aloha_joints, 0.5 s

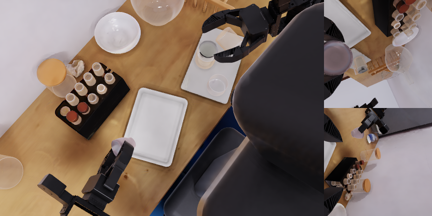R joints 53 -30 -21 -135 -31 3 51, 263 -182 275, 52 83 -18, 83 -55 -13, 78. L joints 22 30 16 -123 57 71 -41, 278 138 181, 24 -91 -33, -38 -41 83, 54. Camera 140 150 951, 16 -20 -97, -78 -62 0
[0.386, 0.520, 0.277, -2.155, 1.002, 1.236, -0.712, 0.57, 0.918, -0.524, -0.373, -2.350, -0.541, 0.059, 0.892, 0.83]

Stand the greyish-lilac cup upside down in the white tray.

[0.417, 0.184, 0.266, -2.014, 1.447, 1.306, -0.477, 0.45, 0.486, -0.545, 0.010, -2.057, -0.542, -0.120, 1.166, 0.83]
